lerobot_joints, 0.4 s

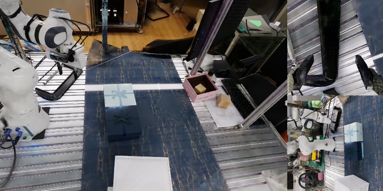R joints 53 -14 9 -172 1 151 41, 144 242 77, -4 -10 -99, 90 -44 1, 76. Camera 317 -508 773, 22 63 -74, 97 -17 15
{"j1.pos": 53.1, "j2.pos": -14.5, "j3.pos": 8.6, "j4.pos": -172.3, "j5.pos": 1.3, "j6.pos": 151.5, "j7.pos": 41.0, "grip.pos": 93}

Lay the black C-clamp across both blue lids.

{"j1.pos": 53.5, "j2.pos": -8.2, "j3.pos": 10.6, "j4.pos": -168.4, "j5.pos": 1.3, "j6.pos": 151.3, "j7.pos": 44.5, "grip.pos": 92}
